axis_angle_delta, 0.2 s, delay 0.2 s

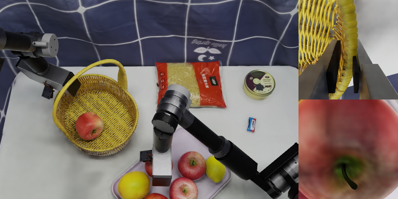R 326 -48 41, 0 0 -100, 100 -3 0, 73. L 555 246 71, 17 -8 -98, 42 91 0, 9. Camera 74 -16 883, 48 0 -88, 0 -100 0

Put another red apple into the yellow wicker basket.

right position: 0.2 0.0 1.8; rotation: -0.03 0.71 0.71 0.6; gripper: 6.8
left position: 0.0 0.0 0.0; rotation: -0.53 0.31 0.79 0.1; gripper: 0.3
